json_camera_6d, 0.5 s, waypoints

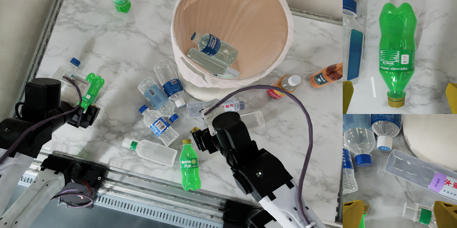R 108 29 635, -25 -36 90, 88 -46 6, 70. L -283 -38 671, 4 -34 94, 90 43 11, 89. Camera 759, 0 -16 -99
{"right": {"position": [0.108, 0.029, 0.635], "rotation": [-0.397, -0.810, -0.432, 0.884, -0.465, 0.060], "gripper": 0.070}, "left": {"position": [-0.283, -0.038, 0.671], "rotation": [0.442, -0.838, -0.320, 0.896, 0.430, 0.112], "gripper": 0.089}}

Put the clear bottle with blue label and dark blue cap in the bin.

{"right": {"position": [0.009, 0.044, 0.658], "rotation": [-0.487, -0.825, -0.285, 0.681, -0.563, 0.468], "gripper": 0.070}, "left": {"position": [-0.285, -0.040, 0.670], "rotation": [0.438, -0.837, -0.329, 0.898, 0.422, 0.121], "gripper": 0.090}}
